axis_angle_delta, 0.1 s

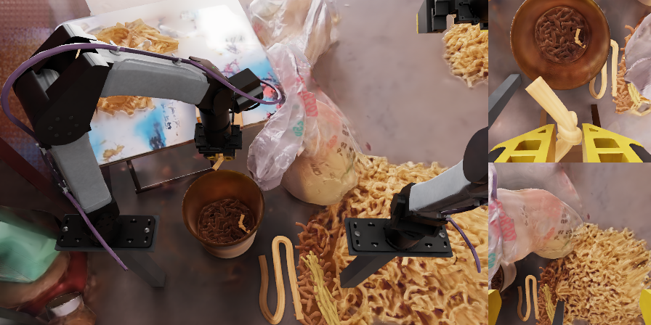R 279 -355 317, 50 -1 -87, 1 -100 2, 93. L 179 71 36, 1 -2 -100, 0 -100 2, 14. Camera -244 0 718, 51 2 -86, 2 -100 -1

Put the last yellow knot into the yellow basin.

right position: 0.0 0.0 0.0
left position: 0.0 0.0 0.0; gripper: 0.0
